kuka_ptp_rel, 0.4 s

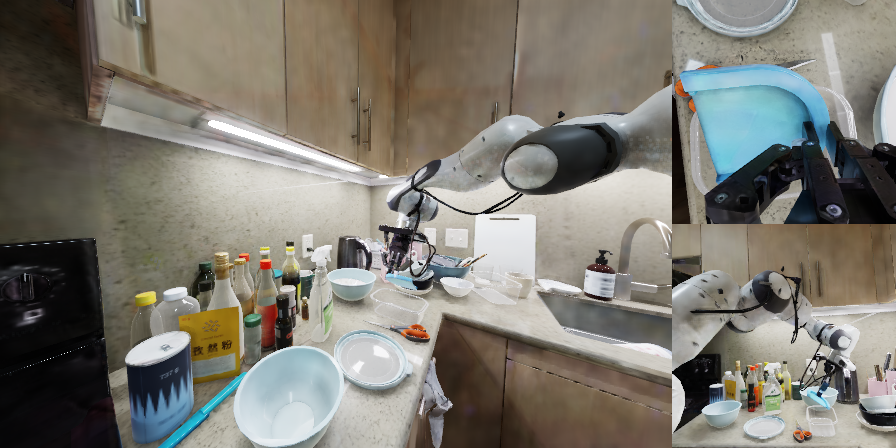R joints 3 45 -21 -72 41 98 47, 703 -26 138, -9 47 -88, 96 28 6, 14. Camera 176 480 391, 89 -46 -7, -46 -89 0

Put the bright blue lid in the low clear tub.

PTP_REL {A1 -0.06, A2 3.57, A3 0.50, A4 -1.31, A5 1.07, A6 4.13, A7 -0.65}
GRIP(0.0)
